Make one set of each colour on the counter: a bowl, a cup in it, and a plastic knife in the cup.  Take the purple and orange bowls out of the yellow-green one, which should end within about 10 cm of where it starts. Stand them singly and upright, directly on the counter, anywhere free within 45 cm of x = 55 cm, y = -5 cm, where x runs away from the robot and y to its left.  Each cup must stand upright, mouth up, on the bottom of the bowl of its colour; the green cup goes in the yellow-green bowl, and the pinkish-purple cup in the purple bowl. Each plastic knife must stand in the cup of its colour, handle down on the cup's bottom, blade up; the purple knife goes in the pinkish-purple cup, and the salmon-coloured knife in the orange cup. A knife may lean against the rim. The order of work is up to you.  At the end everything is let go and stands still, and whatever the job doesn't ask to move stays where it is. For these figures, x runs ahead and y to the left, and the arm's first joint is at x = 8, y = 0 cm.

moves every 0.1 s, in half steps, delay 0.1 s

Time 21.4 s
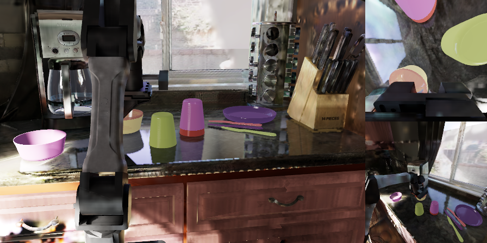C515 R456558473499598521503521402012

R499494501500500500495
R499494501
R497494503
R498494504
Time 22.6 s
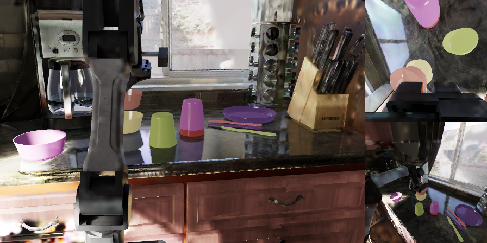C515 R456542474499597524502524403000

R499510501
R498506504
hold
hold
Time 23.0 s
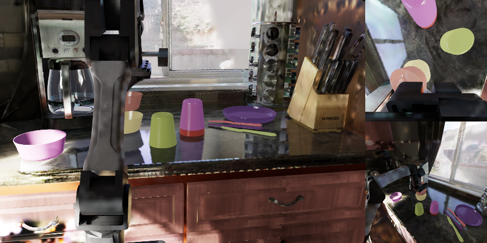C515 R456543474499598521502521402000

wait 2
R497476494508498500500
R495450488515496502500
R486418453521488502500
R478388420528480504500
R469424379514472501500
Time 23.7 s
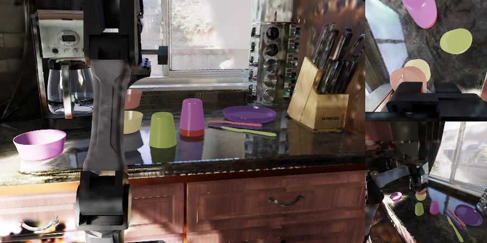C515 R456539471499597523503523403000

R463478360499466499500
R467550367486468499500
R473590386483470499500
R482600416490478501500
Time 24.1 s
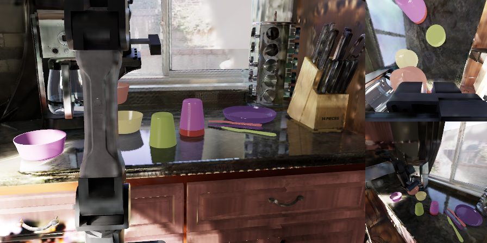C515 R451537452498597523516524404000

R488590437497482503500
R490576460501488504500
R493570469501490504500
R493552474501492504500
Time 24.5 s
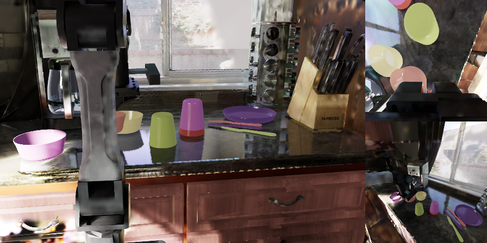C515 R450554445497598520522520404000

R493536474501494504500
R492512480504494504500
R491502481504494504500
R492498480501494504500
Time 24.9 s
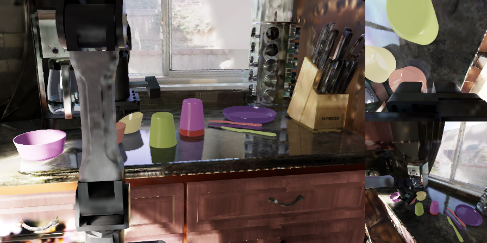C515 R450560444497598519522519404000

R492498480501494504500
R492498483501494504500
R492498483501494504500
R494498484503494503500
R495498488
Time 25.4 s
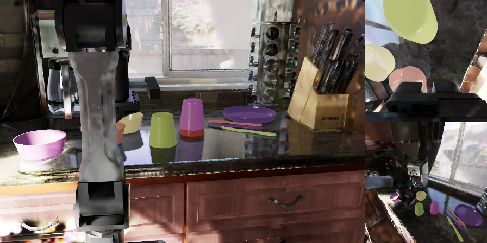C515 R450560443496598520523520405000

R496498496
hold
hold
hold
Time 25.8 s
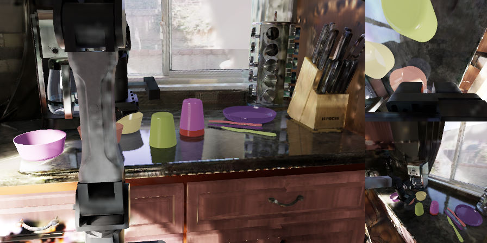C515 R449560442495598520525521405000

hold
R501500501500502500540
R501500501500502500540
R500500500500502500532
R500500500500500500510
hold
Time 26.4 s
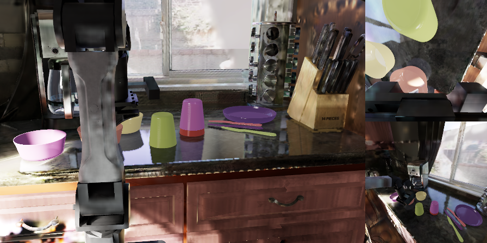C515 R449560442495598521525521405044

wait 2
R503478497
R505454493
R516410499510490499500
R523368522527482497500
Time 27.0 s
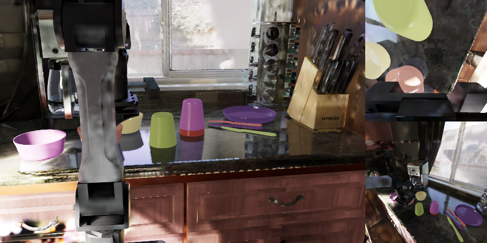C515 R449558439495599516525517405044

R538340530541470492500
R551336523544462486500
R565352514542450478516
R573368509537444469516
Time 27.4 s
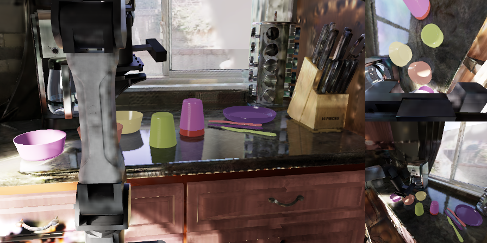C515 R455535442495594533538532413048

R584424517518436461507
R594476531502430455500
R599550545478428455516
R601596551462428456516
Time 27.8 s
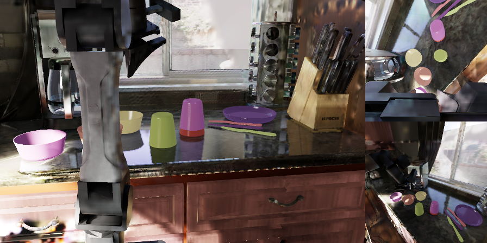C515 R467522445499590543566532432063

R597610543458434463506
R593606536460438469500
R577580524470452476500
R564560517478462482500
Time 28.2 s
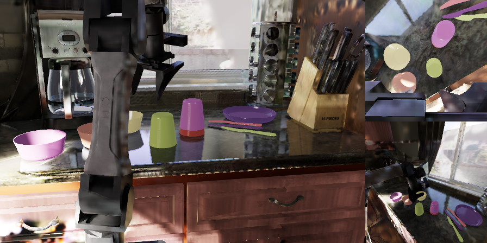C515 R478540451501598522588509453074

R545530510488476487500
R532510508493486490500
R527502508498494491500
R522502507497498494500
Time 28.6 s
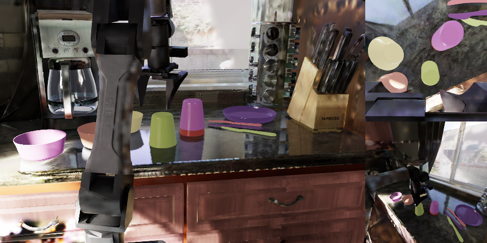C515 R483545452503599516594503465074

R521504505497500494500
R520504506497502494500
R517506506
R511506503
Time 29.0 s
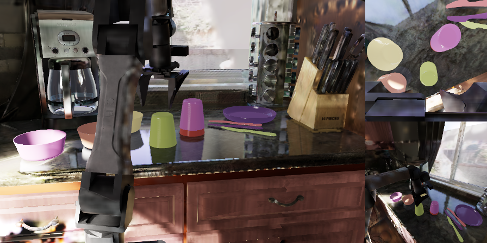C515 R484545453504599516594501465074

R506502500
hold
hold
hold
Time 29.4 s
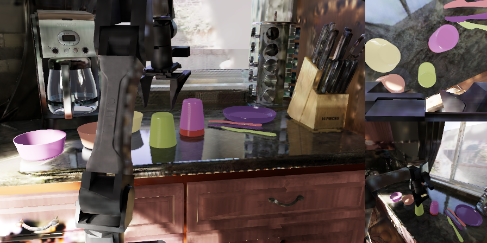C515 R485545453506599515594500465074

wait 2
R501520504
R502540509
R504562510
R503576500493500501500
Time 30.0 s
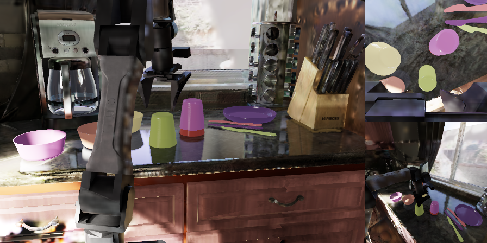C515 R486548456506598517594500465074

R503574497494500503500
R503572497494500503500
R502564496494498503500
R500558497494498503500
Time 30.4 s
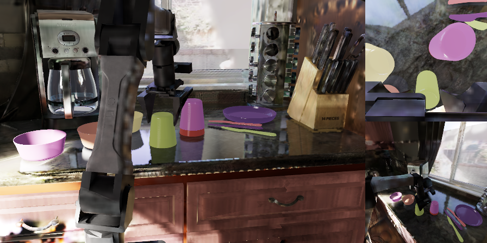C515 R487558458506598517593500464074

R498544491494498503500
R495534488491500502500
R495524488494500503500
R496520490
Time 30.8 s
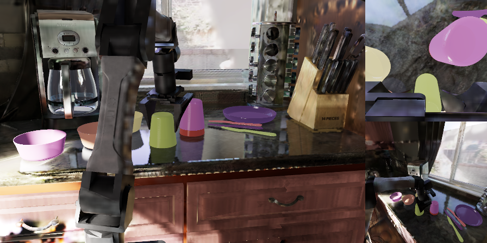C515 R488562458506598516594500465074

R496518490494500503490
R495518488494500503490
R495514491
R496514490
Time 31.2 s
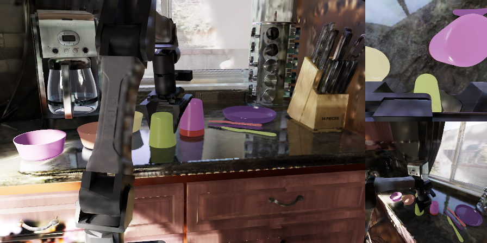C515 R488563458506599516594500465066

R496514490
R498490491
R498466491
R507450493505510482500
R524436508521520461500
R535436506536534442500
R536434491544544432500
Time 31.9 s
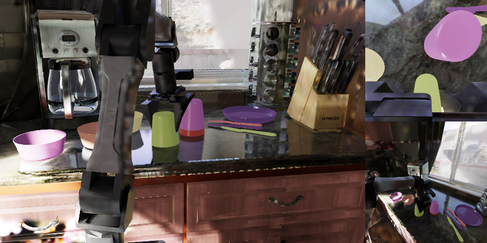C515 R490561456515598514591491461066

R539438475549552433500
R545444469554556434500
R547450459556558437500
R546450455562558440500
